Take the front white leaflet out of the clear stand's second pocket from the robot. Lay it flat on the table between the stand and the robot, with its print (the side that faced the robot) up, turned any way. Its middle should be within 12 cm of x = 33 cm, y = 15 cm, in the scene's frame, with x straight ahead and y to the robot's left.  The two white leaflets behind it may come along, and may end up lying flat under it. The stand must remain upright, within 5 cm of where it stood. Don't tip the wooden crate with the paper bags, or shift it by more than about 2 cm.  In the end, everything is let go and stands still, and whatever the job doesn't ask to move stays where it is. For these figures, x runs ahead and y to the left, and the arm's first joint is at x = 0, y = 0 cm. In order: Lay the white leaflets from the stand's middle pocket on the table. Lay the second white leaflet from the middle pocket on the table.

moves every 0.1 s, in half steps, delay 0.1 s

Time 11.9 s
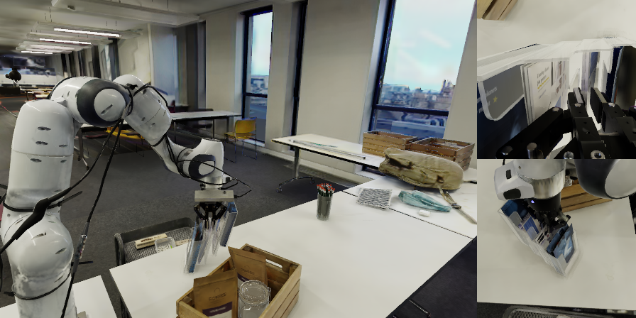C514 R475636504496600500401496486014e413511425

R486498503497496518500
R486498503499496512500
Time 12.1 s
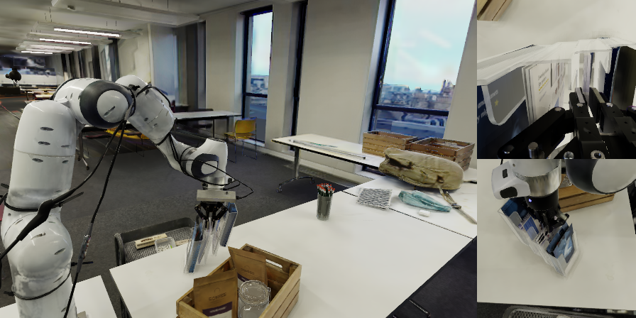C514 R475636504492600499401492486012e414511426

R486498503498498508500
R484498501498498508500
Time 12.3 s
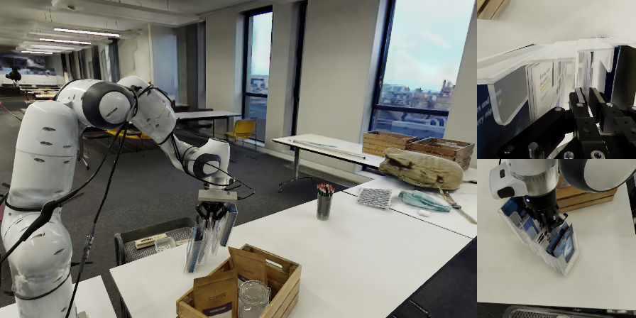C514 R476636505491600499401491486012e415512426

R484496499498498508500
R490496498
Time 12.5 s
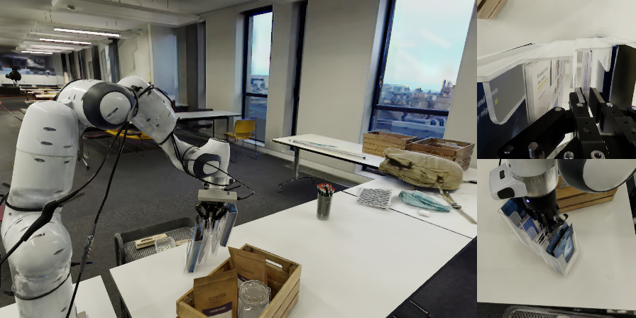C514 R474636505489599498402489486012e415512426

R494498498
hold
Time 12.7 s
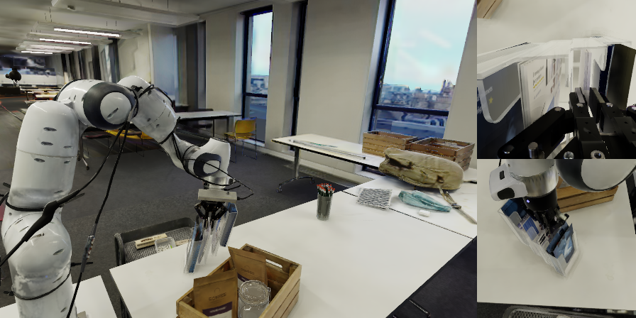C514 R474636505488599498402488485012e415512426

hold
hold
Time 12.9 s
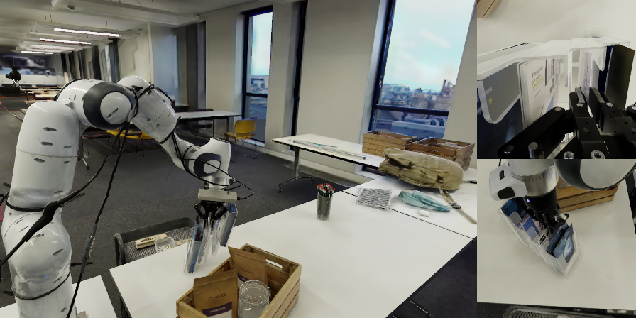C514 R474636505488599498402488485012e415512426

hold
hold
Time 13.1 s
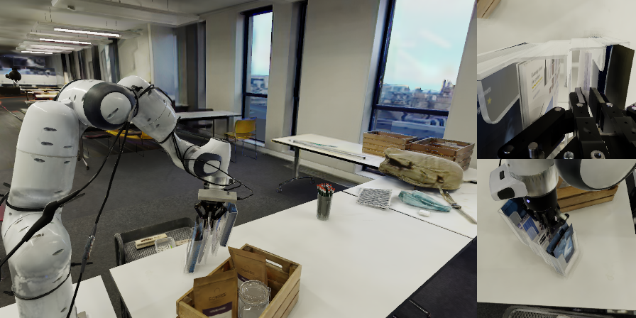C514 R474636505488599498402487485012e415512426

hold
hold
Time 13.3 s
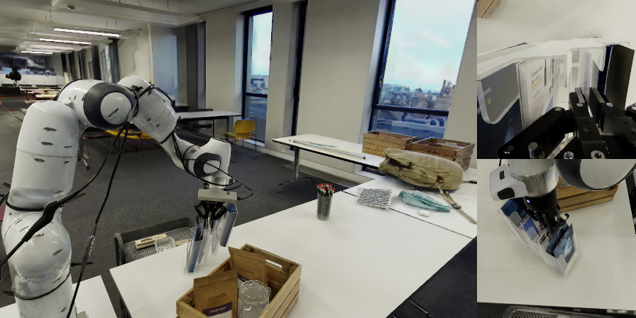C514 R474636505488599498402487485012e415512426

hold
hold
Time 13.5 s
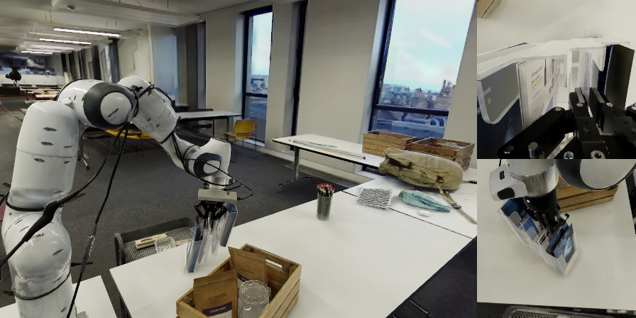C514 R474636505488599498402487485012e415512426

hold
hold
